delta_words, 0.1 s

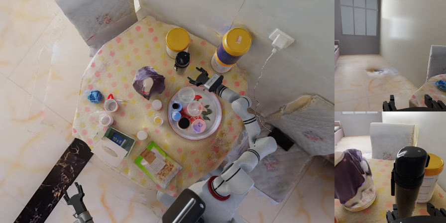R 132 1363 315, -62 55 55, 66 0 75, 62. L -491 1321 -276, -54 28 79, 82 -5 58, 63. Camera 1534, -1 100 8, 100 1 0

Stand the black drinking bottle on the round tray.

R left 5 up 2 away 6 cw 1 open 1
